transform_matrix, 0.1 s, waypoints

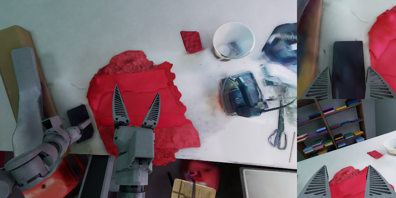R 464 -221 312, 91 2 -41, -10 -95 -28, 119. L 342 101 27, 28 13 -95, 42 -91 0, 107. Camera 394 -261 711, 13 2 -99, 3 -100 -1
right matrix: 0.397 -0.101 0.912 0.464 -0.299 -0.954 0.024 -0.221 0.868 -0.282 -0.409 0.312; gripper: 0.119
left matrix: 0.862 0.424 0.278 0.342 0.404 -0.905 0.132 0.101 0.307 -0.001 -0.952 0.027; gripper: 0.107

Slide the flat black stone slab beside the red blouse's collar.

left matrix: 0.861 0.425 0.279 0.350 0.402 -0.905 0.137 0.102 0.310 -0.006 -0.951 0.053; gripper: 0.108
